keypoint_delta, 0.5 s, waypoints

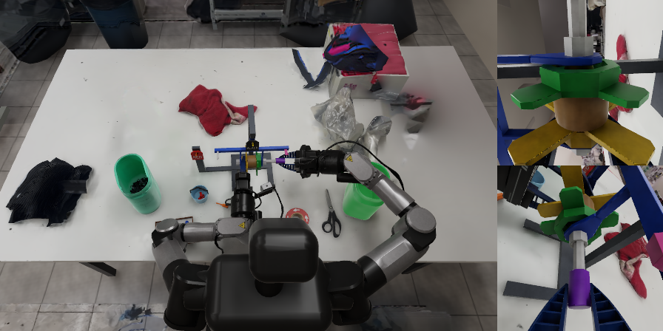R 123 1010 617, -84 44 30, -3 -60 80, 22. L -30 1007 610, 1 0 100, 2 100 0, 44. Camera 1157, -1 86 51, 100 1 0

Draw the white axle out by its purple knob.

R531495511500496499501527468 L500500500499476500500524500
